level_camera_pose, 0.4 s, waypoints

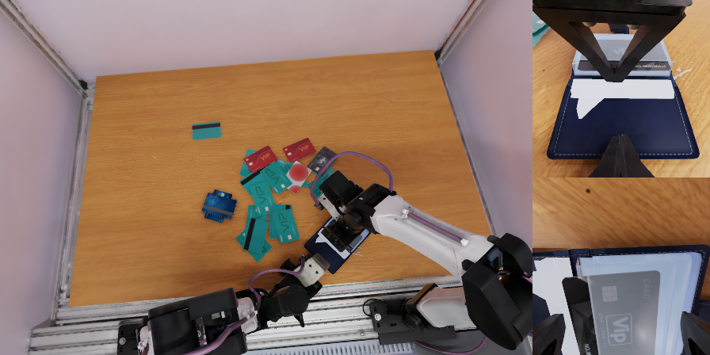R 186 836 164, 1 100 2, 73 -2 69, 76. L 115 848 87, 65 43 63, 70 -1 -72, 0. Camera 864, -2 94 34, 100 2 0
R547709291501600502573498569076 L529712272565543563570499428000

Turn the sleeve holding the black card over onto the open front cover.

R548710290502600501573498568076 L528715271564546562570500428000
